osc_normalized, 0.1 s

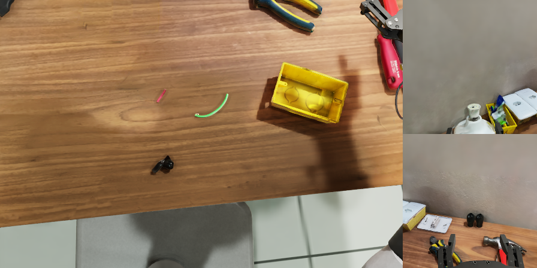R 466 -312 197, 93 28 -25, 29 -96 0, 70. L 466 316 203, 93 -27 -26, -29 -96 -3, 70. Camera 151 0 845, 17 -7 -98, -1 -100 7

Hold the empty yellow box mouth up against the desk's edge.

[-0.054, 0.029, -0.029, -0.009, 0.024, 0.095, -1.00, -0.018, -0.057, -0.020, 0.025, 0.050, -0.090, 0.13]
